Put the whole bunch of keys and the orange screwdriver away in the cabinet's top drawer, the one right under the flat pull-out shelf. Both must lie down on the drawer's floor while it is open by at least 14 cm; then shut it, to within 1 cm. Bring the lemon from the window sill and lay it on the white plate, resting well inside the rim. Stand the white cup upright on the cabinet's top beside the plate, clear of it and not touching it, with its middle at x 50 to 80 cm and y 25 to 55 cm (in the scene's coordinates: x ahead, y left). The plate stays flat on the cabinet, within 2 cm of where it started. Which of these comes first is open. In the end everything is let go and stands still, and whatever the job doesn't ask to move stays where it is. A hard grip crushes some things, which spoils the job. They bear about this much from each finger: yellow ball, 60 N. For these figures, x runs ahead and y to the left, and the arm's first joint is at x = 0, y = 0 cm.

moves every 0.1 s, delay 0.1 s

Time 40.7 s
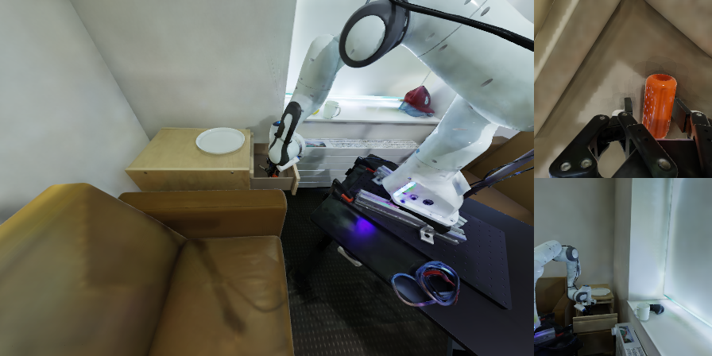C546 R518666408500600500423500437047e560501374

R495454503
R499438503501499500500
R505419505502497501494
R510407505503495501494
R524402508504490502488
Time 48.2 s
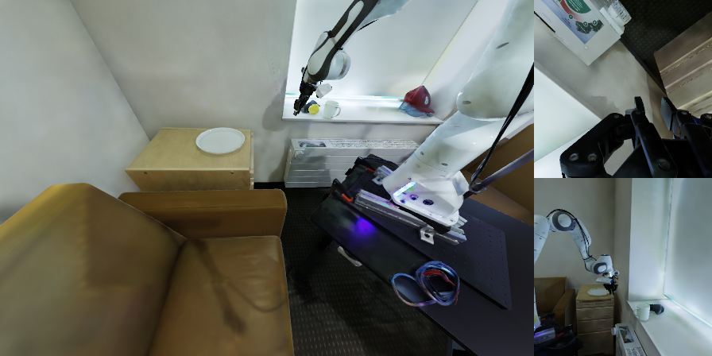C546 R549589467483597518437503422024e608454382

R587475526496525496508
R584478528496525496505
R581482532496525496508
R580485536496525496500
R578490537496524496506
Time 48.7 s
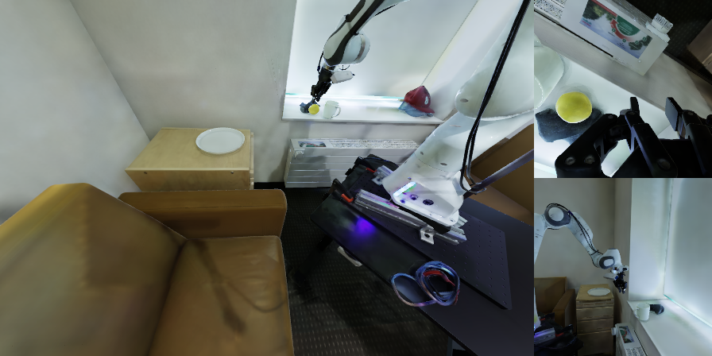C546 R580577486494597522414506449037e615450380

R575494538496524496500
R564501532496520496505
R555506527496518496500
R540510517495513497500
R531511508495509498500
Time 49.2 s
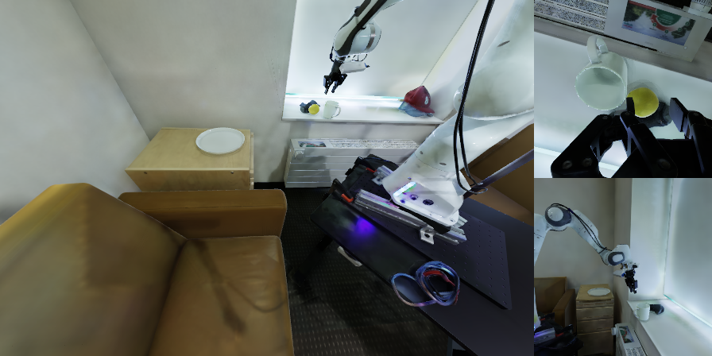C546 R600571502503597524404509473042e617452384

R522512500495505498500
R517511493495503499500
R514511489495501499500
R514511487495501499500
R514511486495501499500
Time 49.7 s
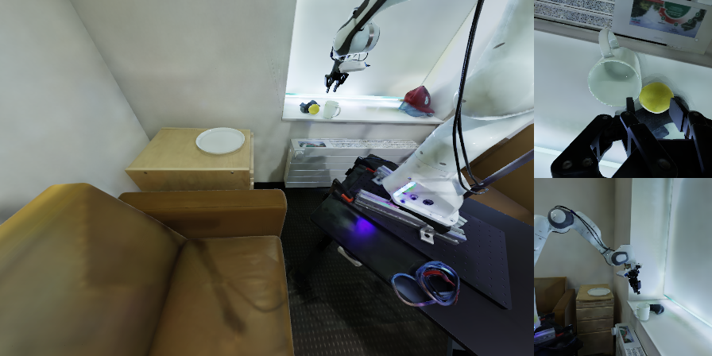C546 R602571506504597523403510477042e617455387

R514511486495501499500
R512509488496500499500
R509506491
R504504493
R500501494
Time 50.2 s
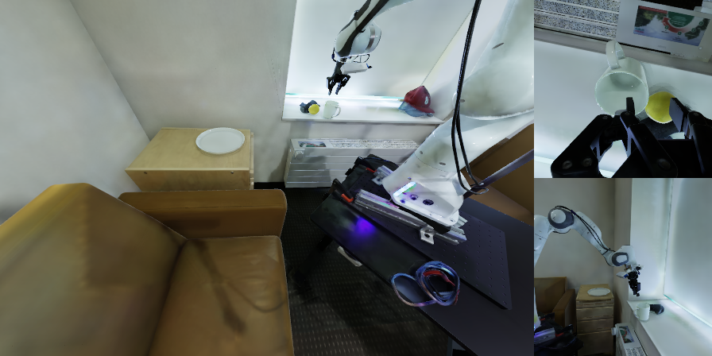C546 R606574503506598519403510478042e617455387

R497499496
R497498497
R498497498
R500497499
R501497499
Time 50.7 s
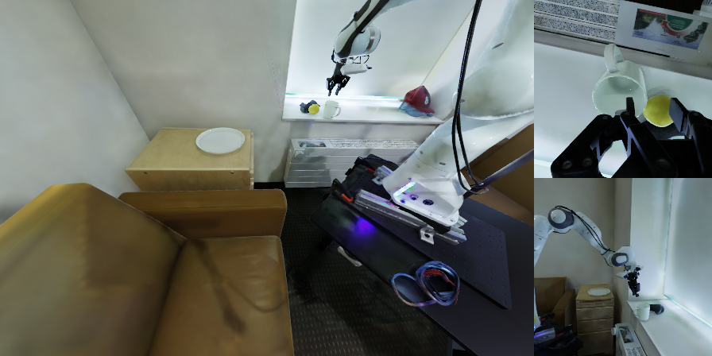C546 R605575502506598519403510476042e618455387

R501497499
hold
hold
hold
hold
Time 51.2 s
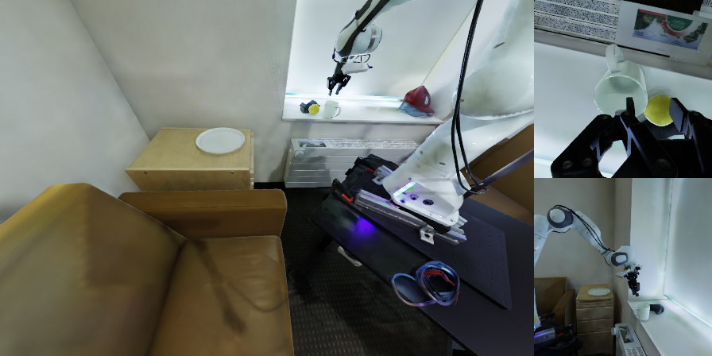C546 R606574502505598519403510476042e618455387

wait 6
R497508507
R495515513
R494529520
R493541527
R495549528
R497553527
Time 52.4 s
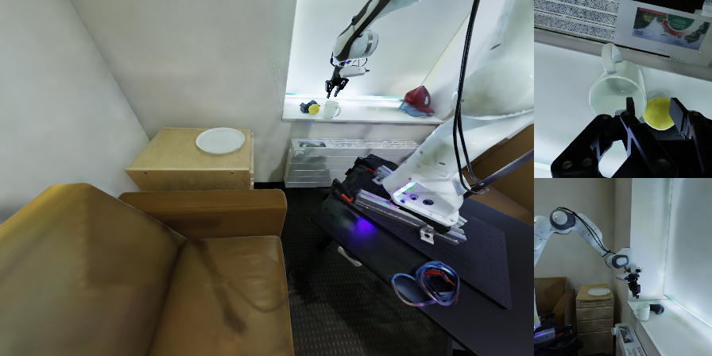C546 R605579504506598519404510475042e617457390

R498547524
R498540521
R497530519
R497524517
R496516514
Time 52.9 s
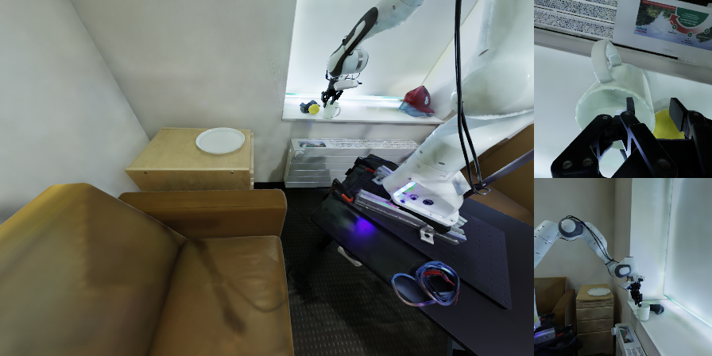C546 R605595508506598518404511476042e615466399

R496510512
R496507511501501502460
R496505510501501502460
R497504509501501502460
R498505508501500501469
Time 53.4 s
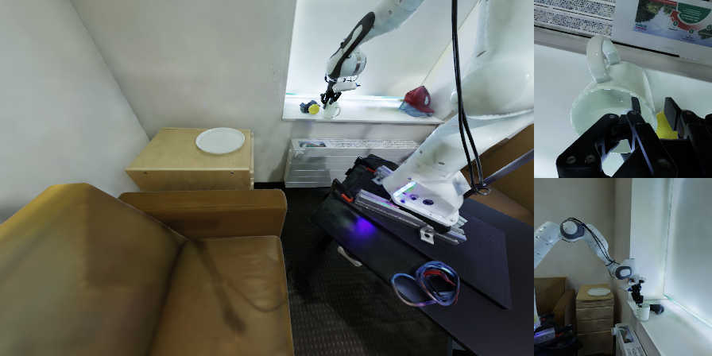C546 R605596509506598519403510476027e615468400

R499504505500500501478
R499503503500500500487
R500494499500500500494
R500485497499500500494
R501473493499500500494
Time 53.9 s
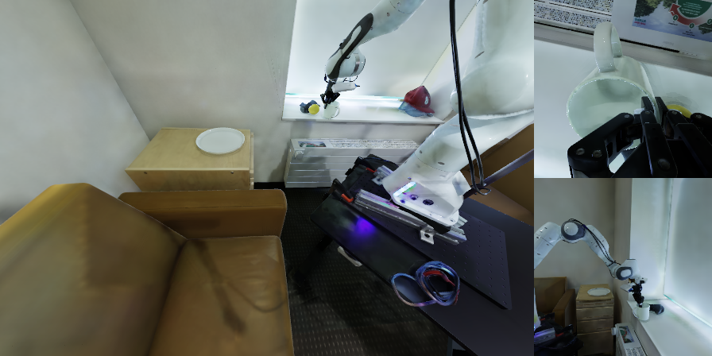C546 R605597511505598520403509477007e615469401

R502461490
R503449485
R504441480
R505446477
R506454475
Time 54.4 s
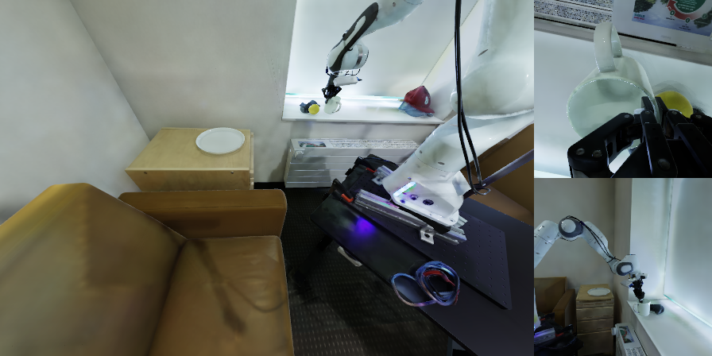C546 R604585512504598521403509477007e616465398

R506469476
R506481478
R506488481
R505490483
R505489485
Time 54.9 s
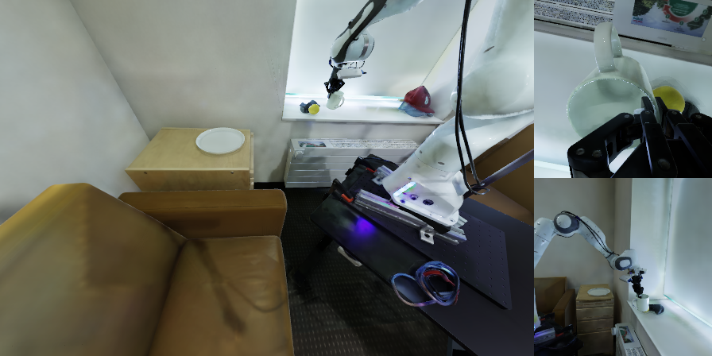C546 R605581510503598520403508477007e617460393

R505488486
R504488487
R504490490
R503493494
R502498497
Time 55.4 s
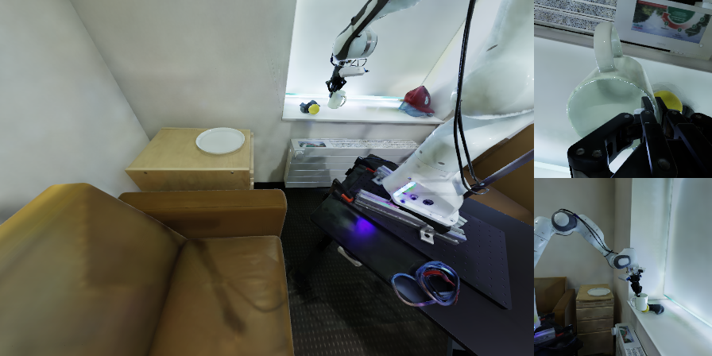C546 R605578506504598519403508477007e618458391

hold
R500503502
R499503504
R499502505
R499502505
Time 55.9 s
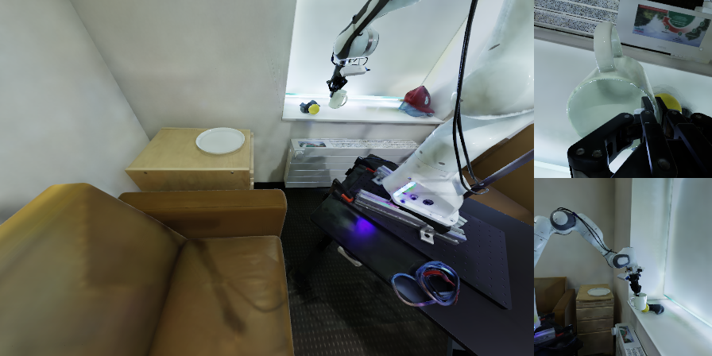C546 R606577505505598519403509476007e618457390

R499502505
R499502505
R499502505
R499502505
R499501505
R499501504
R500500503
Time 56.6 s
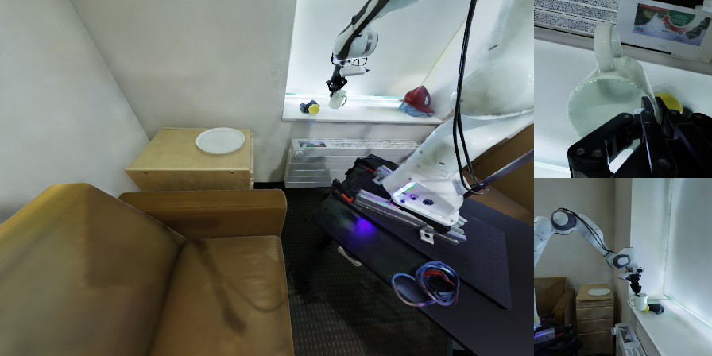C546 R606577506505598519403509477007e617457391

hold
hold
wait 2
R494499491500498500494
R487499482500496500494
R473498466500492500494
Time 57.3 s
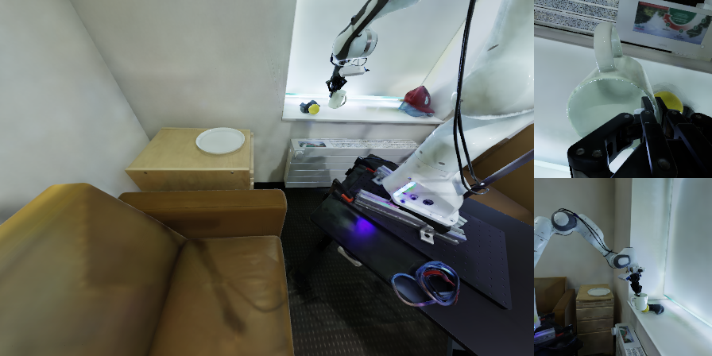C546 R605578506505598519403510476007e617457390

R462497451500488500494
R450494434500485501494
R443491422500483502494
R440490415500482502494
R440491412500482502494
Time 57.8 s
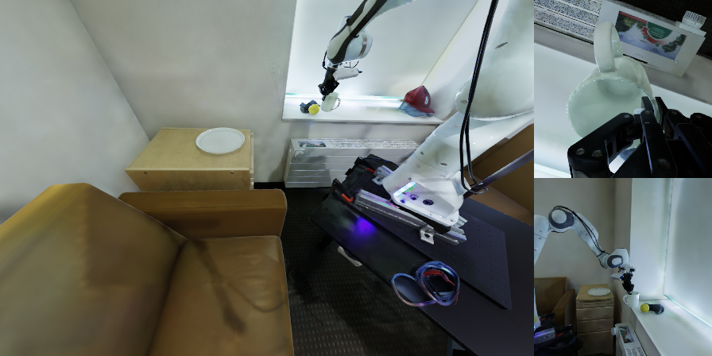C546 R586579490502598519409510459007e614452383

R440492413500483502494
R440494415500483501494
R440495419500484501494
R440497422501484501494
R439498425501485502494
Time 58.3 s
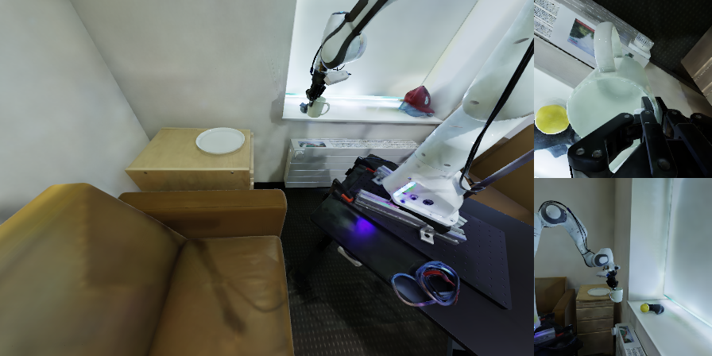C546 R563579465499598518419510442007e612447372

R438500426500485502494
R437501429500486502494
R437502431500486501494
R436503434500487501494
R435505436500487501494
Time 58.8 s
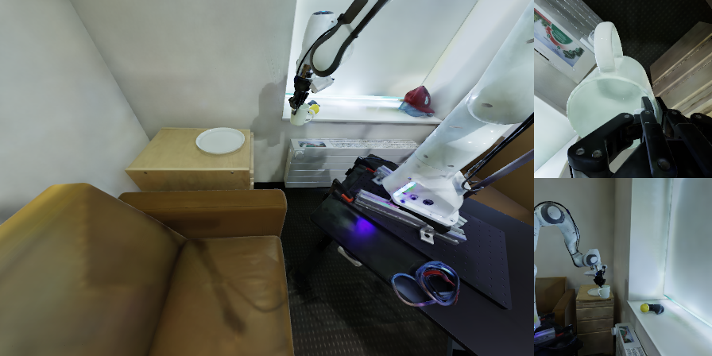C546 R536580439494598517432509428007e607445366

R433509439500487501494
R430511442500488501494
R427512445500488501494
R425513446499488501494
R424514446499488501494
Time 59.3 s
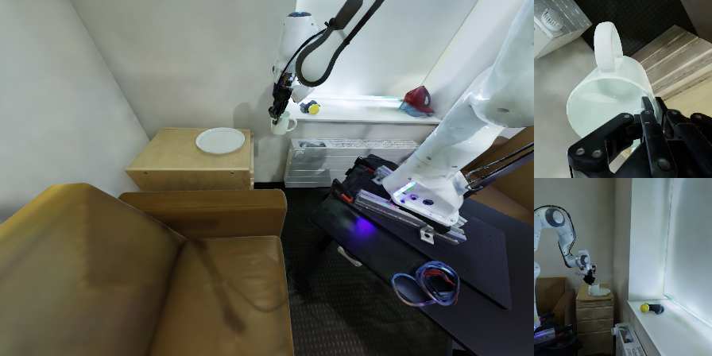C546 R508583414489598516446508416007e596449363

R424514446499488500494
R425514446499488499494
R425513446499488499494
R429516450499489499494
R434518454499489499494
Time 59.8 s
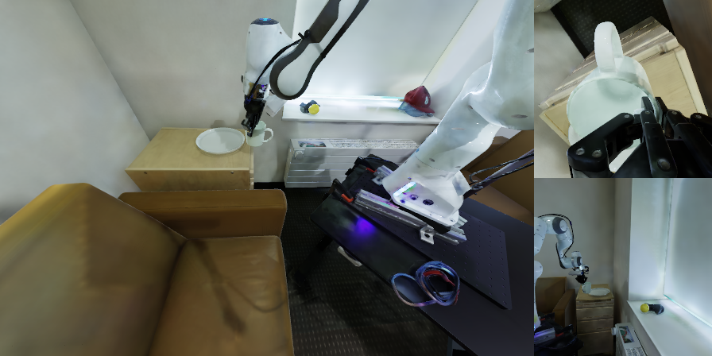C546 R480588392485598514460507409007e583457362

R451529467500492498494
R466539479500495498494
R481540491
R491537499
R494528503
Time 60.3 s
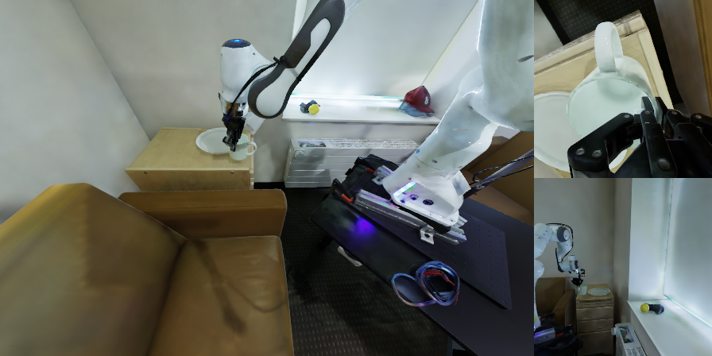C546 R468600383486598512467507406007e572467362

R495520503
R495510501
R495503499
R497500498
R498500498
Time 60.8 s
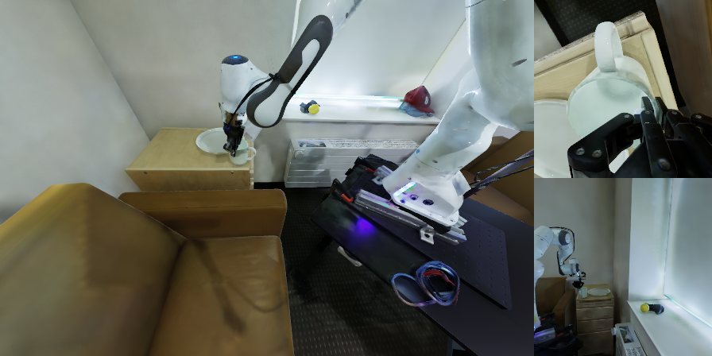C546 R467605384486598512467507406007e569472363

R498500498
R498500498
R498500498
hold
hold
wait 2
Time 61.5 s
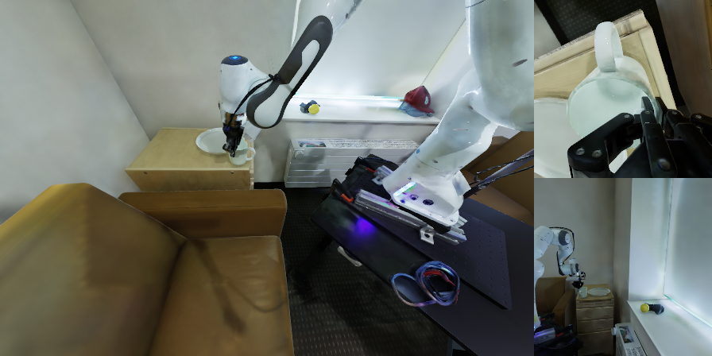C546 R467605383486598513467507406007e568472362

hold
R501500500499500500536
R501500500499500500536
R501500500499500500535
R503501500499500500526
R503502499499500500517
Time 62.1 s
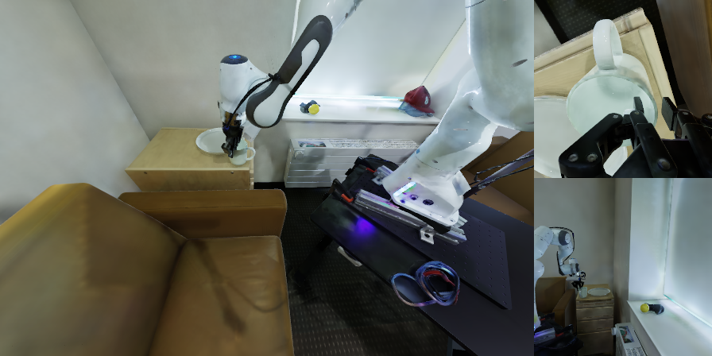C546 R466605383485598513467507406030e568472362

R503502499499500500509
R504491499
R505480498
R509462499
R514447499
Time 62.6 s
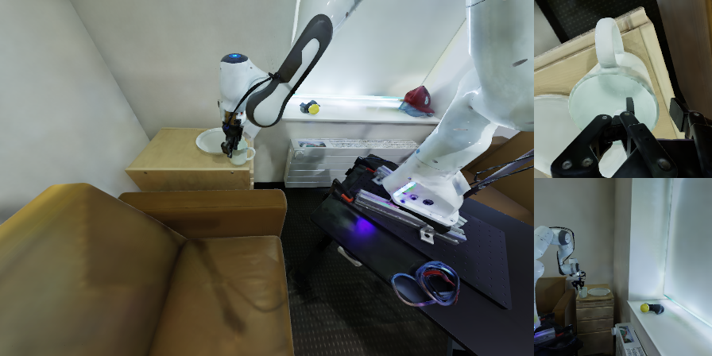C546 R465602384484598513466507406043e571470363

R533448513
R552454526499501498500
R570469541498501497509
R580482550498502498509
R582489553497502499513
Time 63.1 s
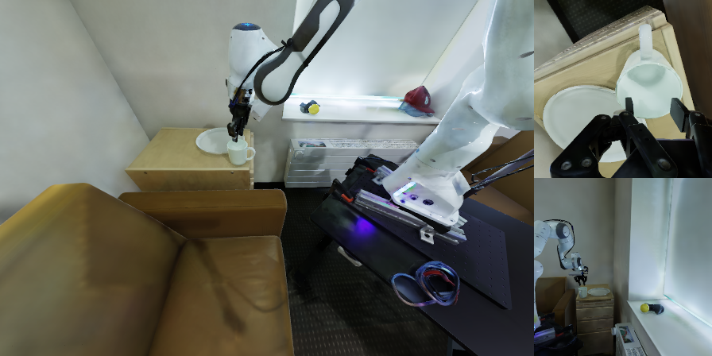C546 R477588397484598514463507407052e581460365

R581492552497501501505
R579492550497501501510
R576491549498501502505
R574490548498501502510
R572489548498501502506
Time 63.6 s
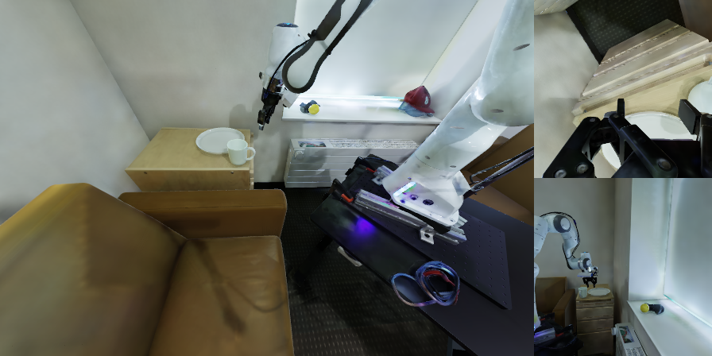C546 R505588422484598512459505409063e595453371

R571489549498501502510
R569490551499501502505
R567491552499501502509
R565493553499501502505
R562494554499501503509
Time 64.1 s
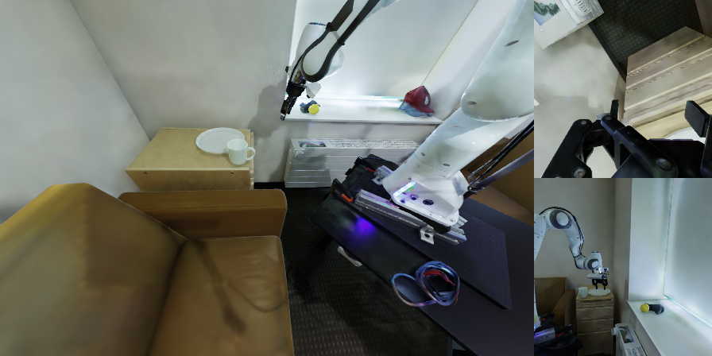C546 R532586446483598512455503411077e607450376

R560495556499501503505
R557495558499501503507
R553496562499502502500
R549499564499502502500
R547502566498502502500
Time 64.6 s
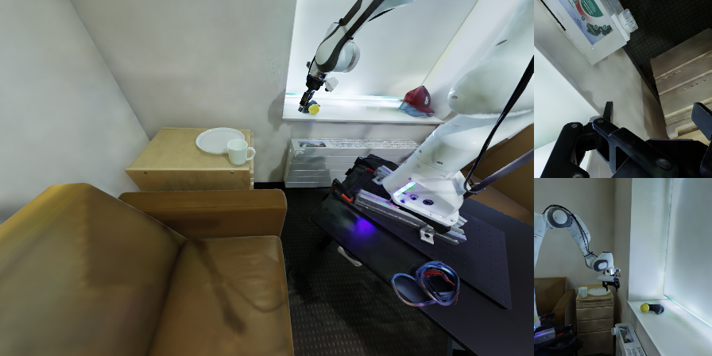C546 R555584468481597514450503413085e616451381

R546505569497502503500
R546507572497502503500
R545508575497502503500
R544508577498503503500
R540509576498503503500
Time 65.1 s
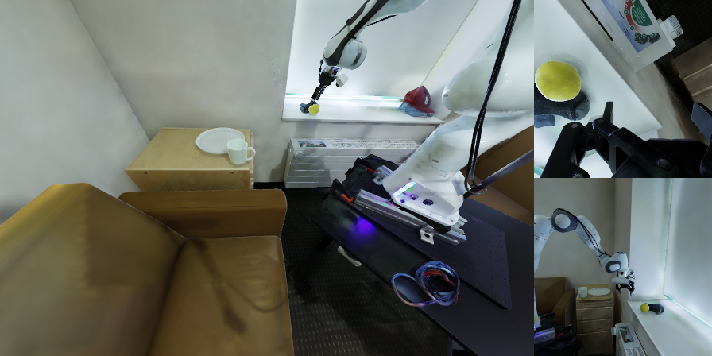C546 R579585496481597516445503417085e624459393

R538509574498503503500
R530509565498502503500
R524508557498501503500
R513507542498500503500
R506505531498499502500
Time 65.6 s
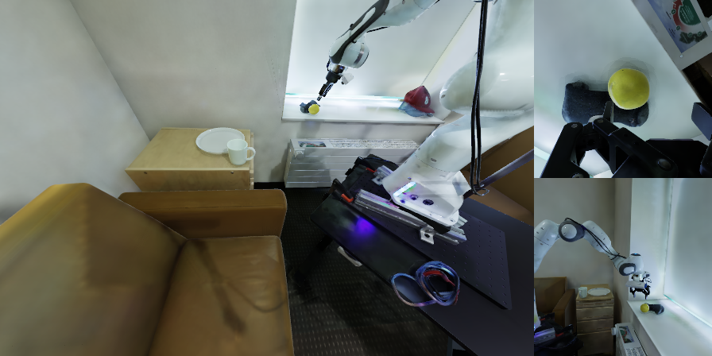C546 R594587518481597518440503420085e628470403

R499503518498499502500
R496501510498498502500
R495500505498498502500
R495500502498498501500
R495500500498498501500
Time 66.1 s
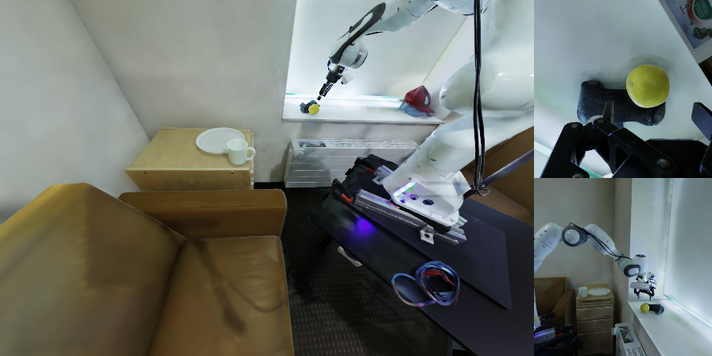C546 R595588523480596518439502421085e629474406

R495500500498498501500
R495500500
R496500501
R497500500
hold
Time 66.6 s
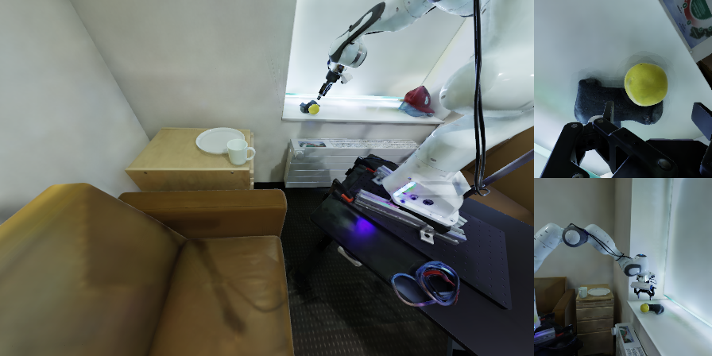C546 R594588523479596516441500420085e629475407

hold
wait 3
R500503500500504500500
R499505500500507500500
R497511499500514500500
R495516499500520500500
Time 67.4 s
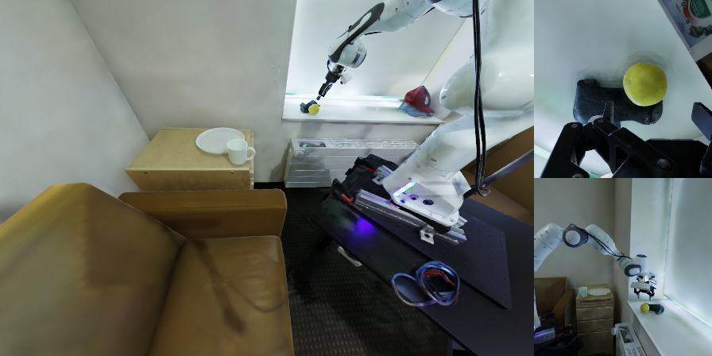C546 R594589523479597515439499421085e628476407

R493525501501523500500
R492533501502525500500
R492540504502519500500
R493545506502513500500
R495540508502508500500
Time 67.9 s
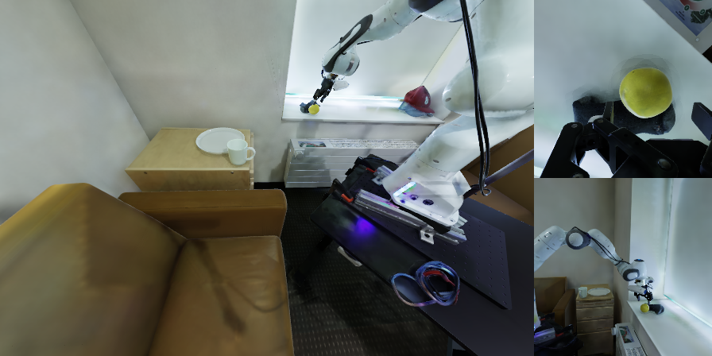C546 R591599523483597519423499437085e623480409

R497534511502506500500
R497526513502505500500
R497520513502504500500
R497512511503503500500
R498507509503503500500
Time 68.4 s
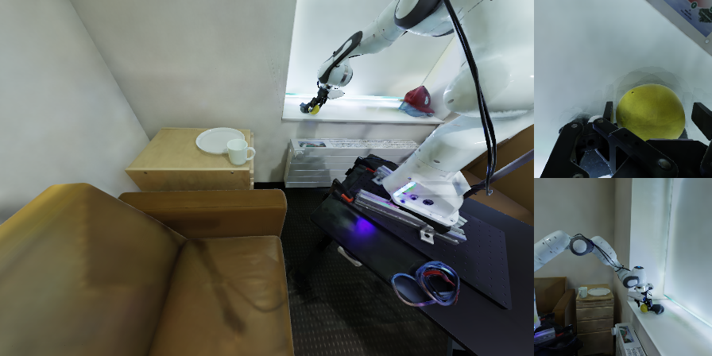C546 R590610524484597519420499440085e621487412

R499503507503503500460
R500501506502503500460
R500500505502503500460
R500500504502503500460
R500502503502502500460
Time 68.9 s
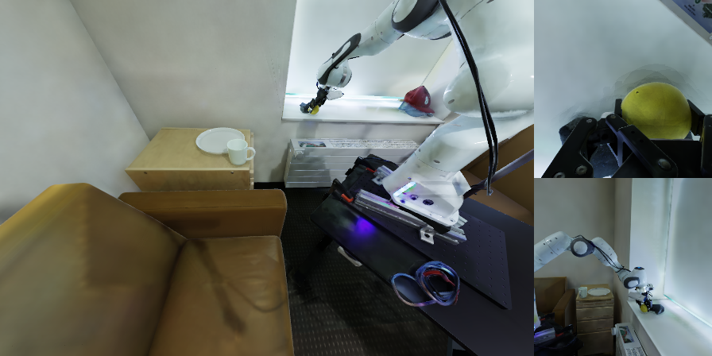C546 R589611525484597520420499440066e620489413

R500502502501501500460
R502494499501501500460
R504485496501500499460
R506474491
R509464486
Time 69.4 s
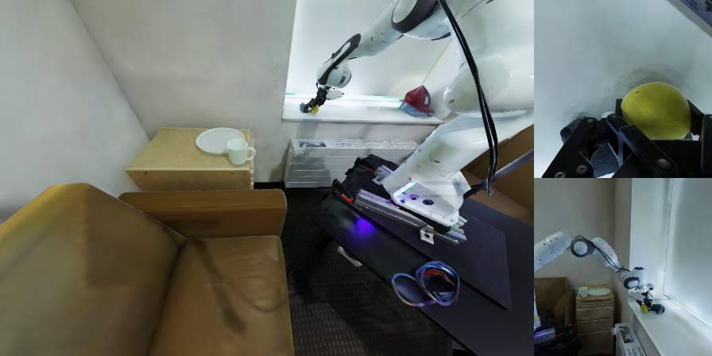C546 R589610527484596522419500442065e620488412

R513453480
R515446474
R515451473
R514459472
R511472474497499500490
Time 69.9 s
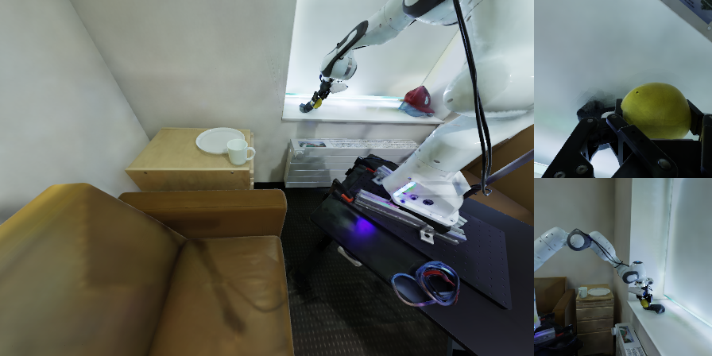C546 R592597525485596525418502442065e621480409

R508483477496499500490
R505489480496499500490
R504491482496499500490
R503491484497499500490
R503490485497499500490
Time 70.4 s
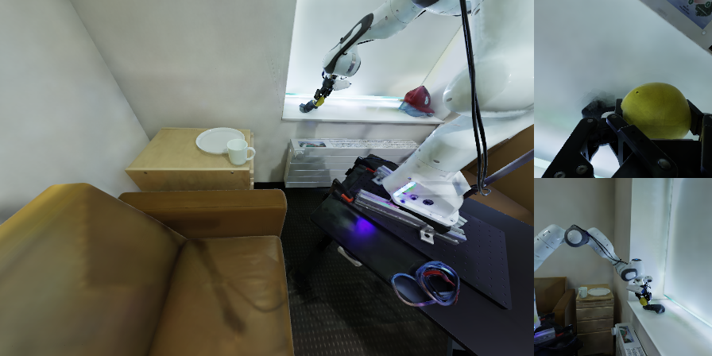C546 R593595523485596524418502442065e622476407

R503489487
R502491490
R500494494
R499498497
R499502500
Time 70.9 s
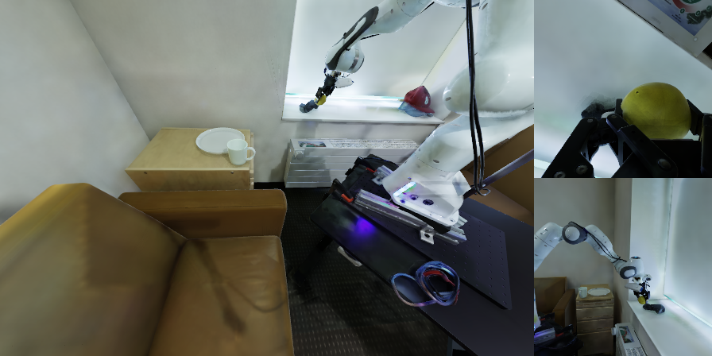C546 R594592519485597521418500442065e623472405

R499504502
R500503503
R500503504
R500502505
R500502505
R500502505
R499502504
R499502505
R499501505
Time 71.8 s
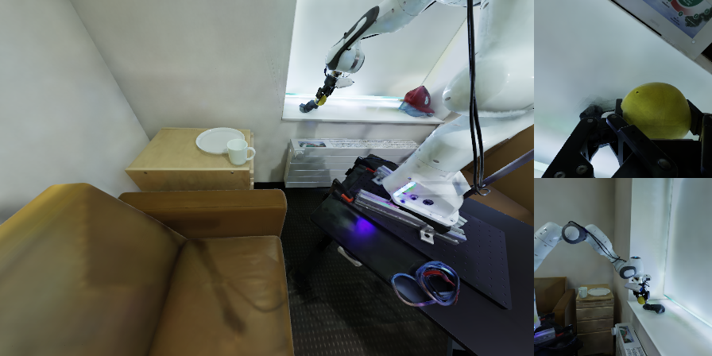C546 R594592518485597521419500442065e623472405

R499501505
R499500503
R499500502
hold
hold
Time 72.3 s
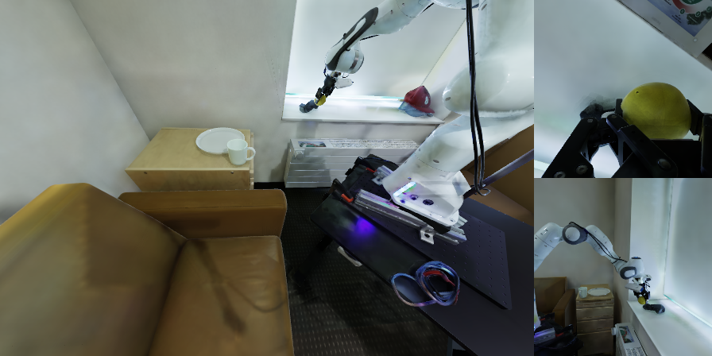C546 R594593520485597521419500442065e623473405

hold
R494499491
R487499483
R476498467
R467496453499500499490
R456492435
R449488424498501498490
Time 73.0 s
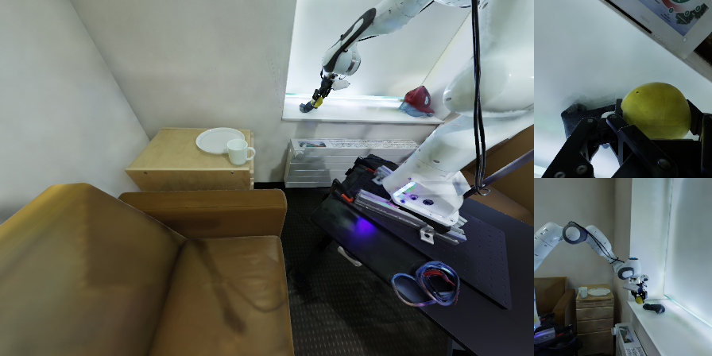C546 R586594514484596521420499440065e621471403

R445486418498502498490
R445486416499502497490
R446487418499502497490
R447489422500503498490
R446491428501503498490
